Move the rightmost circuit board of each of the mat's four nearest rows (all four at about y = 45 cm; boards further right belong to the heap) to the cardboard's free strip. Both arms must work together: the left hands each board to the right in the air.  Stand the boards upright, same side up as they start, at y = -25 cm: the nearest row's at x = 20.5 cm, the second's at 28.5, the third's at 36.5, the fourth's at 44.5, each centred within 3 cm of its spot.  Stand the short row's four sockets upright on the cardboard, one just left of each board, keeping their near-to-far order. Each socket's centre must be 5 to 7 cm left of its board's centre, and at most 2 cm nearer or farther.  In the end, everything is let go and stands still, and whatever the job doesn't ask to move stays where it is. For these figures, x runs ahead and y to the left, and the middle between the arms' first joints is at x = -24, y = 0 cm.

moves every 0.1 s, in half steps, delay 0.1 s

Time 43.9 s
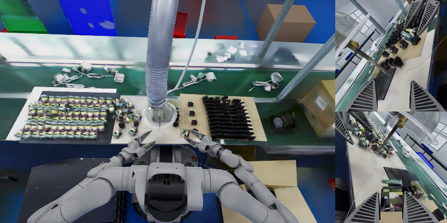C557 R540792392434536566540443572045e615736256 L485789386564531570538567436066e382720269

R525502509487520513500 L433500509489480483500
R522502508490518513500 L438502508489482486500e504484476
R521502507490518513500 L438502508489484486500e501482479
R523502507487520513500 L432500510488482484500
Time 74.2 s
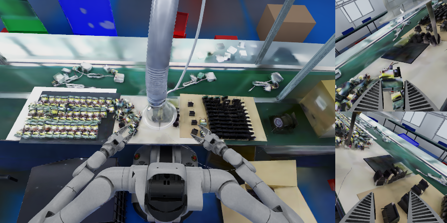C557 R554790397447542574562460567065e618730254 L452788398546540579568541440042e383713261

R480498485513478487500 L559498481514522512500
R486498488510482490500 L552496485511520511500
R484500487507482489500 L552498485511518511500
R482500484510478487500 L564502480513522513500
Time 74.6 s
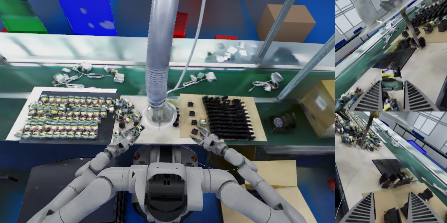C557 R550789395441541570551452571065e619729255 L461788394552538576558550435042e382713263

R484498487511482489500 L559498484511520511500
R484498490511482489500 L560498486513520513500
R482498486512480486500 L569500481514522514500
R483496488510482487500 L560498486511520511500
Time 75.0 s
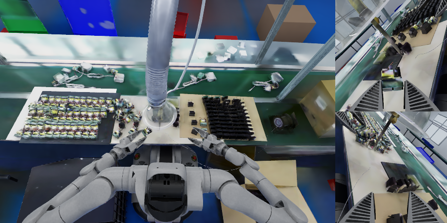C557 R546789391435541564535442573065e621728258 L476790390560538571541561432042e380714269

R481494489511482489500 L560498489511520514500
R480498488513478487500 L566500486512522516500
R484496490511482489500 L557498491510520513500
R480498490512482486500 L558498495511520514500
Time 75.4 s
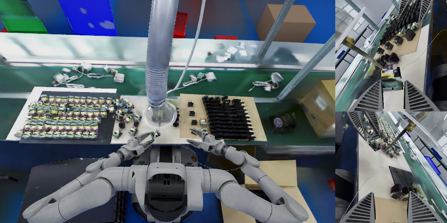C557 R543789388430542558521434572065e623727261 L487790387566539564526568432042e379715278

R476498489513478484500 L568502495512524519500
R477494490511482489500 L556498499511520514500
R475498494511484489500 L556494507510518513500
R471500495511482489500 L565496508508518514500e507536551
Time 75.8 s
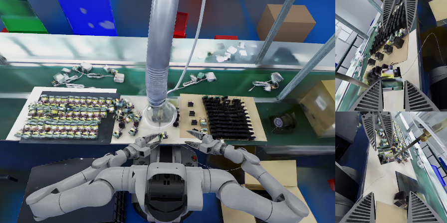C557 R539789386427544553508429570065e624726264 L498792384570542558512573432042e378716288

R469496496511482489500 L560488519511516514500e511546540
R480496500508488491500e498512514 L538480526509510508500
R477500506505494496500e496520511 L529480523508504504500
R473500514 L530490512
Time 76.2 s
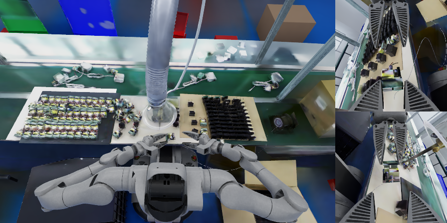C557 R532790384425546547497425567065e625726269 L509793385572546552499575434042e380724296

R479502519 L530490512e515542503
R484502515505498496500 L524490514
R487502513e493520508 L519490511
R490500513e488526501 L515492509503502500500
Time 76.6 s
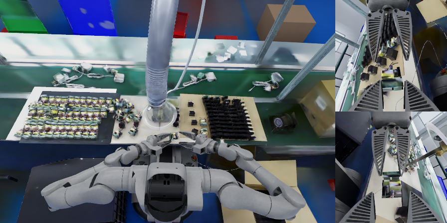C557 R528792385424546547495425566065e625729271 L514792386572545552499576435042e382730297

R494496518 L512494506
R494498515 L512496506
R494500512 L511498504
R495500509e490518500 L509496505
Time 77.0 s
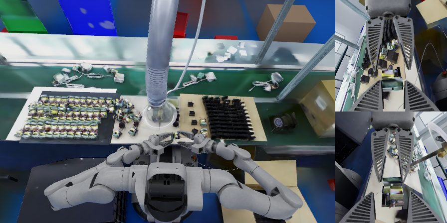C557 R526792386424545547496425566065e624731271 L517792386573545552499576435042e383732298

R495500509e489520499 L509496505
R499496511503500498495 L505498503
R503498510503500498495 L501496504
R503500508502500499490
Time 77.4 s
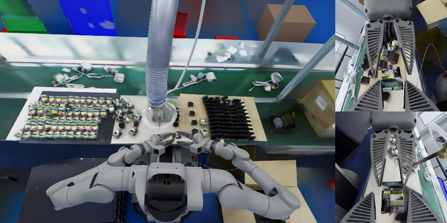C557 R525792387424545547495424565062e623733271 L518792386573545552499576435042e384734298

R502500506502500499490
R502498506502500499490
R501498504502500499490
R502498503502500499490
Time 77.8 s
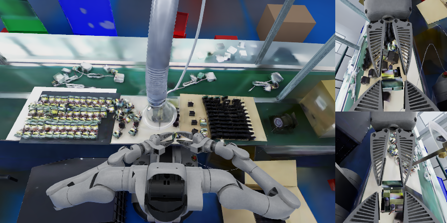C557 R525792387424545547495424565047e623733272 L518792386573545552499576435042e384734298

R501500502502500499490
R501500502500500500495
R501500502500500500495
R501500502500502500495
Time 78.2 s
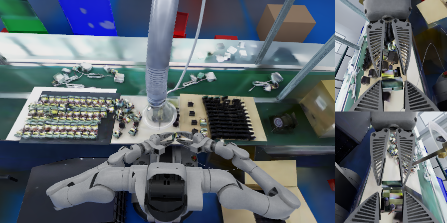C557 R525792387425545547494424564045e623734272 L518791387572545552499577436042e384734298

R500500500500502500505
hold
hold
hold
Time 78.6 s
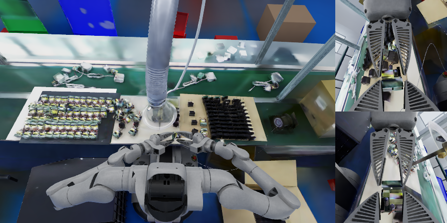C557 R525792387425545548495424564045e623734272 L518791387572545552499577436042e384734298

L502502499500500500521
L502502499500500500521
L500500500500500500513
hold
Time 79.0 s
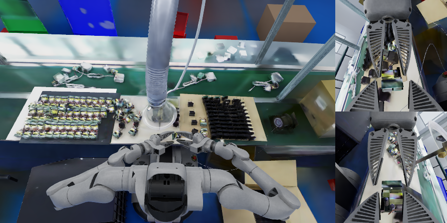C557 R525792387425546548495424564045e623734271 L518792386573545552499577436061e384733298

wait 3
R521500507495508504500 L471496492499498498500
R538498513492516509500 L442490487498496497500
R541502511489518511500 L443500466495498497500
R538504519484518515500 L445512462490492487505
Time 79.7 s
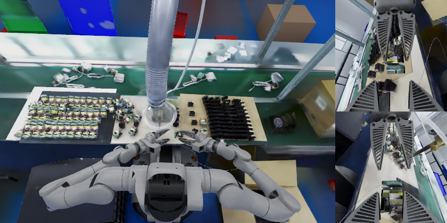C557 R531791390427544552504426567045e622734269 L508787388571543556502578438061e381725294

R536504530482520519500 L438520467488484479505e495472423
R529504530487516516500 L446526471488484481500e501492428
R527502535488516517500 L444522481487482480500
R530500545483520521500 L435512495489478476500
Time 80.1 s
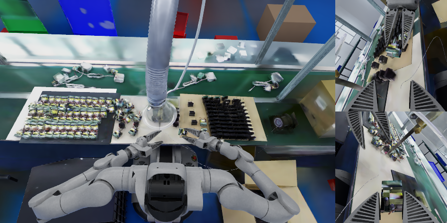C557 R537791395428541557521435573045e620736268 L496788386570536562520573435065e379719283

R524498537487514516500 L451512496491482482500
R520498535490512516500 L451508503490484485500
R523498538486516518500 L440502514489482483500
R524498540488516517500 L439504513489482483500
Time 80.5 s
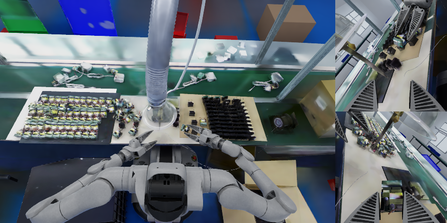C557 R541792401430538560535445576045e619739270 L486789388566532568535567434065e380718275

R520498535488516514500 L440502517489482486500
R522498534488518514500 L435500524488480484500
R522498534488518514500 L435502524488480484500
R512498521492512509500 L460502511493488491500
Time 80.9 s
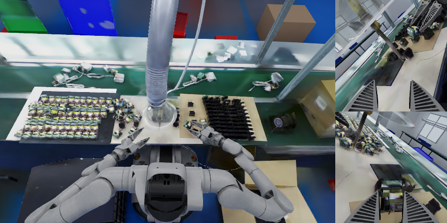C557 R546792409434537566551458575045e618741271 L471789393558531575553556436065e381717269

R510496520493512508500 L460500514491490492500
R513496526490516510500 L446498525487486490500
R519496531489520511500 L434500529486482488500
R512494521492514509500 L455504518490488490500
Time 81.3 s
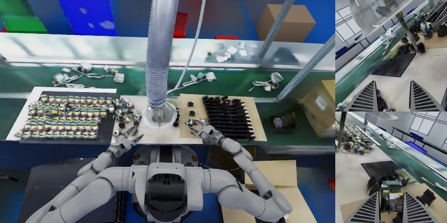C557 R550793413440538570561466571045e617743271 L461788398553533578562547438065e382716266

R512494521492514509500 L454506519489486493495
R517494528489518509500 L441504529487482490495
R518494529489522509500 L436502532486480488500
R509494518494512505500 L462502520492488493500e497494502
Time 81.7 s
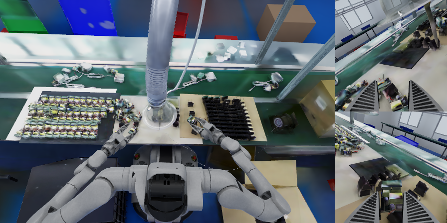C557 R553793417446540574570474566045e616744271 L452789403548536580570539441059e382716265

R508496517492514506500 L461504521491486495500e497494505
R517496525489522509500 L445506528485480491500
R515494526489522506500 L444506529487480490500
R517494528489522506500 L444506532487478490500
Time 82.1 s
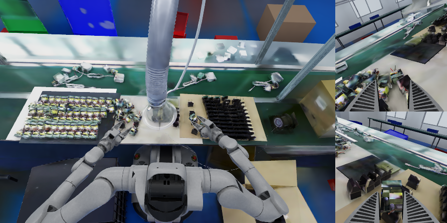C557 R557793422456544578581482556045e614747273 L441790408539540583580529448059e382715266

R517494528486526508500 L436506535485474491500
R511496524489522509500 L448504528488480491500
R511494527491522507500 L451506528488478491500
R516496530488526507500e481530543 L440510534485472491500
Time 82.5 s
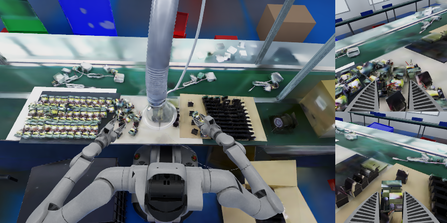C557 R560794426466548581589489544045e611751276 L430791414529546584588520458059e382717267

R510492525491520505500e484524541 L454506529488480494500
R511490530491522505500 L457504529488480494500
R514496534488528507500 L445510533487472493500
R508488529492520506500 L457506529491480495500
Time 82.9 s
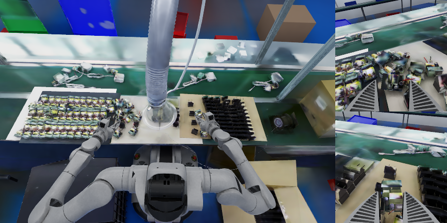C557 R566795431482556581597496525045e604758286 L418794420515554583596511476059e381720272

R508488532492522503500 L458506528489480496500
R514498534490530503500 L445512533484472492500
R504492530494520505500 L460506529491480495500
R498508527494516505500 L461500531492482496500
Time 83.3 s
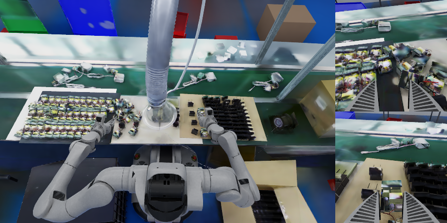C557 R569795436495561579600498508045e594765297 L409796426505560580599506490059e381724279

R504530525492518503500e471510538 L457510526488478494500
R501528524494518505500e478506533 L455502530491478495500
R505508519498510504500 L476496521495488497500
R495510509 L482498516496492498500
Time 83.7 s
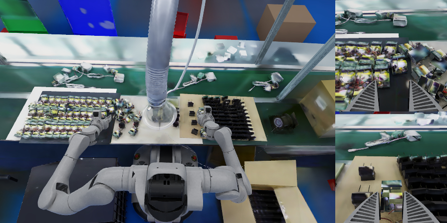C557 R571801439503565576600499497045e589767302 L402798430497566575600502503059e381726287

R492518506 L481504512495492497500
R497524502 L481502512496490498500
R498522501 L485502510496492498500
R498518501 L489500509498494497500
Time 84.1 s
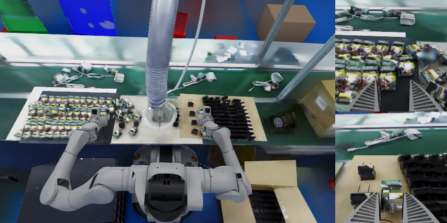C557 R570804440502564577600500497045e589767302 L399799432493568573600501508059e381727290

R498514501 L491500507
R498512501 L494504505498496497500
R497512500 L492504503496496498500
R497512500 L491502505497496500500
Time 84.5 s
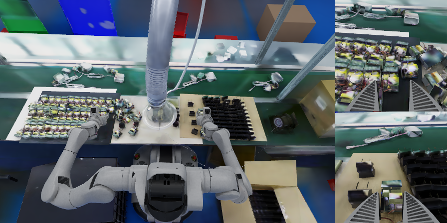C557 R571807440502564577600500497045e589767300 L397799433492570571599500511059e381727293

R498512501 L492502506499496498500
R497508502 L497502502
R497508500
R496508498
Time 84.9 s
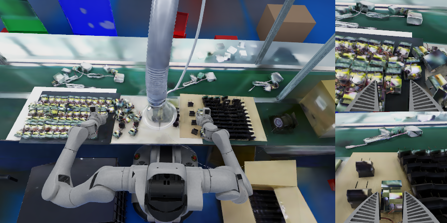C557 R571807440502564577600500497045e589767300 L395799434491570571599500513059e381727294

R498508497
R498508497
R496508498
R496506498
R498506497
R498508497
R496508498
R497506500
R499506498
R498506497
R498506497
R498506497500500500514 L497518502
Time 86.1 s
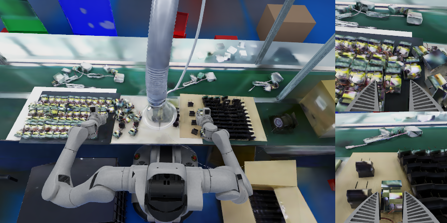C557 R571807441502564577600500497045e589767300 L396799433491570571599500513059e381728294

R498506497500500500510 L495536504
R497476490500500500505 L495532509
R499442483 L496520511
R495454484 L498512507
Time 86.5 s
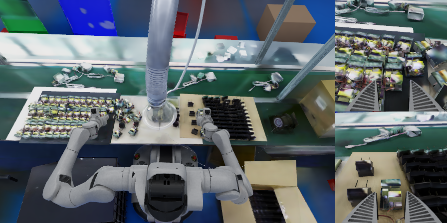C557 R571803438503564577600500497054e589767300 L395805435491570570599500513059e381729295

R492454483 L499506508
R494440477 L497504512
R494452487 L497502510
R494478499e515494509 L497498510
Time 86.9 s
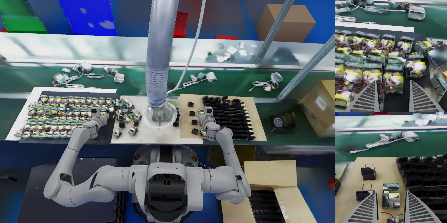C557 R571795435503564576600500497054e588768301 L395807436491571570599499513059e382729296

R497492502e522490505 L499496511
R501492504 L502496509500500500495
R498494504 L505498503500500500495
R497494502 L514500502500500500490
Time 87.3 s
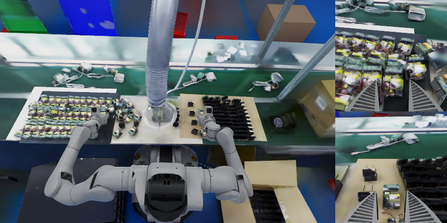C557 R571794434502564577600500497054e590767301 L395806437491571570599500513054e382730298

R497494502 L522500503500500500492
R498496501e518492504 L514496514
Re520492502 L500494526
R504498502 L494494518501500502495
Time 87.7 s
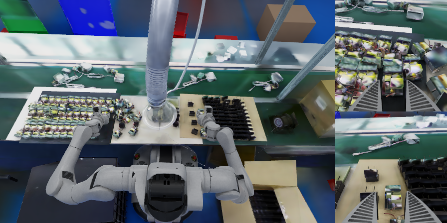C557 R570793435502564577600500497054e591766301 L397807439491571570599499514046e382730300

L495494509501500502495
L498498504501500502490
L498498501501500502495
L498498501501500502495
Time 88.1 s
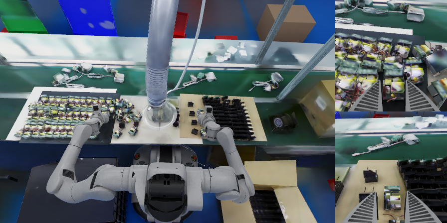C557 R570793435502564577600500497054e592766301 L397807440491571570599499514043e382730301

L500484500501500502495
L503470498500500500505
L508466494
L508470494
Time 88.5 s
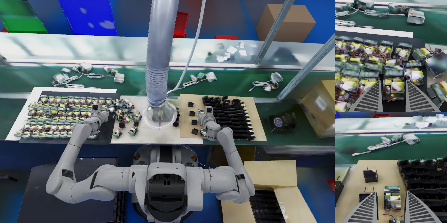C557 R570793435502564577600500497054e592766301 L397802440490571570599500514043e382729301

L506474495
L506480495
Re511494501 L506486495
Re512494503 L506488495
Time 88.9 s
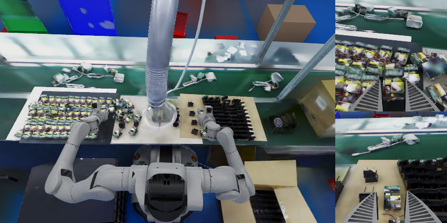C557 R570793435502564577600500497054e592766301 L397798439490570570599500514043e381728300

L505490496
L505490496
L505490496
L505490496
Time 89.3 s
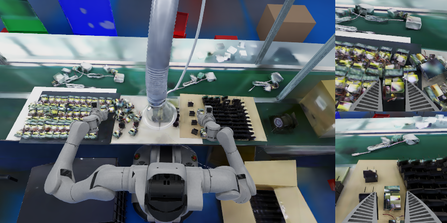C557 R570793435502564577600500497054e593765301 L397795439490571570599500514043e381728300

L503494498
L503498498
L503500498
L503500498
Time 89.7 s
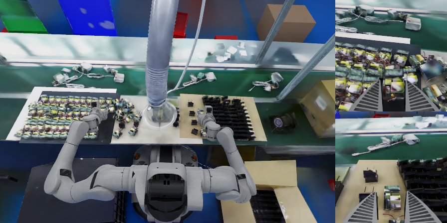C557 R570793435502564577600500497054e594765301 L398794439490571570599500514043e381727300

L504500499
L504500499
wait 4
R493498488503490495500 L524496486505512503500
R486498476508478491500 L546490471511524507500
R486500463510472487500 L557498460515530509500
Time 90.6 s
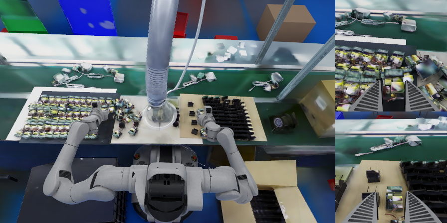C557 R568792434499562578600499502054e596764299 L401792438493568573600501508043e381727297

R485504458510472487500 L564502455515532509500
R491508469505482491500 L541510465507520505500
R491510469505482491506 L540506466507520505500
R487500467510476487506 L549488469513526507500
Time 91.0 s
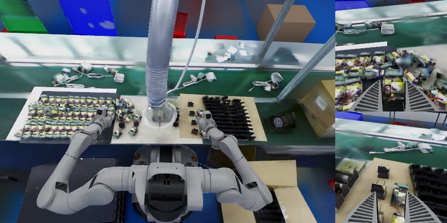C557 R565792428490557582598491519055e607757287 L411791431504562579599507489043e380724285

R488506471505482491500 L539500472508518504500
R485510468504482492500 L539502469508520504500
R485500468511476489500 L551490468513528507500
R486506470507482492500 L539498472509518505500
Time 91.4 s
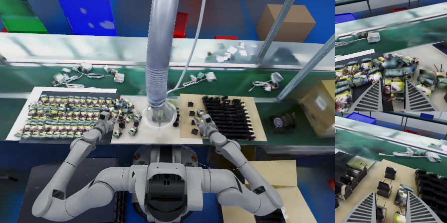C557 R563790424482552583593483531059e614749279 L421789426515556582596513474043e380721278

R486512466504482492500 L539500472508518507500
R484502467509476488500 L554492468512526509500
R486508470505482491500 L540494473509520505500
R488512469504482492506 L542496472509520505500
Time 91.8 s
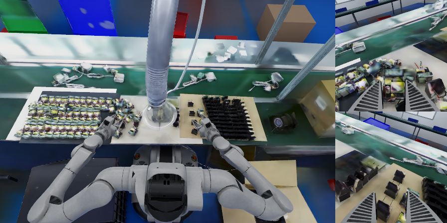C557 R559790419473548583587475543059e618741272 L430788420525551582590519460043e380718272

R485502468510476490506 L554492468515524509500
R489508470507482492500 L545496473511520507500
R487512467504482492500 L545498470511520507500
R485504468509478488500 L555496467513524510500
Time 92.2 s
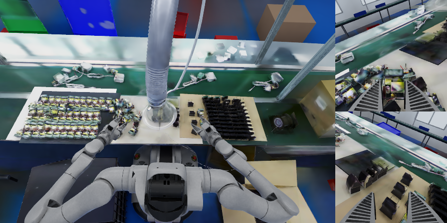C557 R557790414464545582578467553064e620736267 L439787414535546582582528450043e381716270

R488506471507482489500 L546500471511520507500
R488508469505482491500 L546500471512518509500
R485502468509478488500 L555500467513522513500
R488506471507482492500 L549500469510520510500
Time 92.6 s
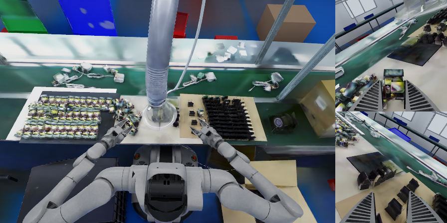C557 R554789409456543579568458561064e621732264 L449787408543542580572538441043e380714269

R488506471507482492500 L554500468512520509500
R486502470509478488500 L561504464513522510500
R488504471507482489500 L552502469511520511500
R488504471508482491500 L552502472511518511500
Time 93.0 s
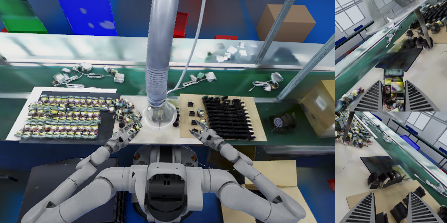C557 R551789404448541575556451566064e622729262 L460787402552539576560547435043e380713270

R485502468510480490500 L562504466513520513500
R488504471509482488500 L559502469513520510500
R488504471509480488500 L559502469513520510500
R485502468509478488500 L564504468514522514500
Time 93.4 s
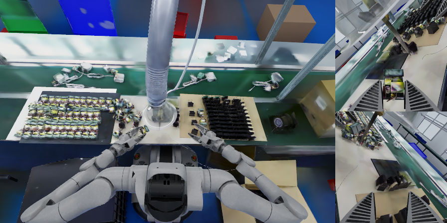C557 R548788399441540570543442569064e623727261 L472789395558538572547557433043e379713273

R488502471507482489500 L560500473513520513500
R486504470508482491500 L560498476513520513500
R485504468510478490500 L564502478514520514500
R486504473509480488500 L559500481511518514500
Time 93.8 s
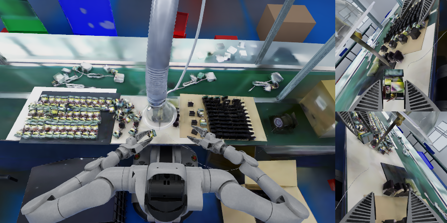C557 R545788394435540564530435570064e623726262 L484790389564537567532566432043e378713280

R485504474509482488500 L560498489511520514500
R479504470509480488500 L568500490510522515500
R482504474510480490500 L559494497510520515500
R480506478510482490500 L561490506510518515500e506534533
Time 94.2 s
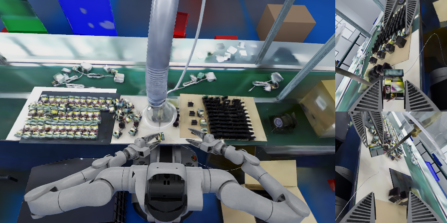C557 R541788388429541558515429569064e624725263 L497791385569540560516572433043e378714290

R475506481509482488500 L565494508508518514500e511556527
R474502483508482491500 L559478527511514511500
R479502486505488493500e497514505 L541478526509510508500
R479506499503494495500e494518505 L533478525508504504500
